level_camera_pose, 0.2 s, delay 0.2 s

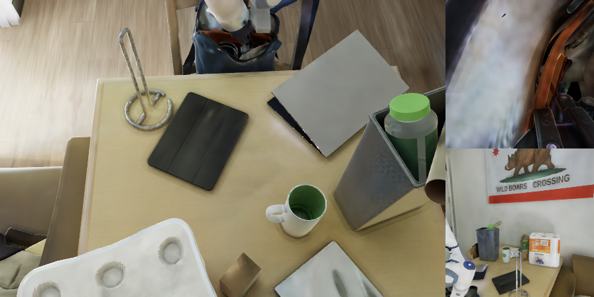R 96 1018 896, 37 91 17, 0 18 -98, 9. Camera 974, 0 89 46, 100 0 0
R524754474537591517500518402009

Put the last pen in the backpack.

R523758472537592515501516401000
